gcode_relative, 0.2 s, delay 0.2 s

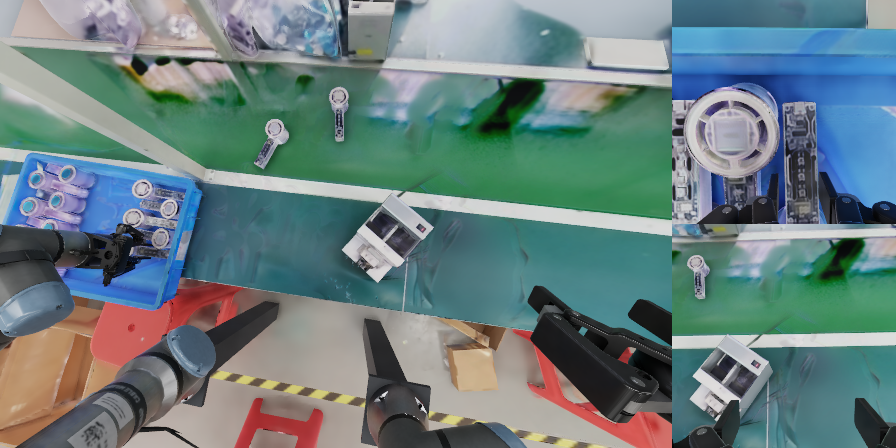R 379 -352 418, 47 1 -88, 1 -100 0, 88. L 312 457 43, -1 0 -100, -100 1 1, 34. Camera 387 -126 654, 13 8 -99, 15 -99 -7

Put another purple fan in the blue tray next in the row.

T1 G91 G1 X0.0 Y0.0 Z0.0 A0.0 B0.0 C0.0 S87.6
T2 G91 G1 X-13.0 Y0.1 Z30.4 A0.0 B0.0 C-0.3 S50.0
